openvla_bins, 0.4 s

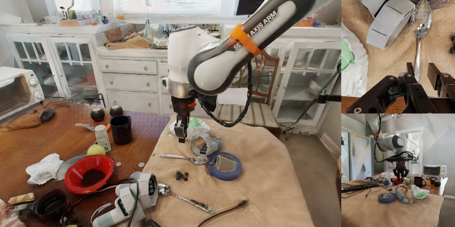R 43 81 651, 3 85 52, -27 51 -81, 28. Camera 507, -1 -86 -51

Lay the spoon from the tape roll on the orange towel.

127 144 136 127 126 129 82
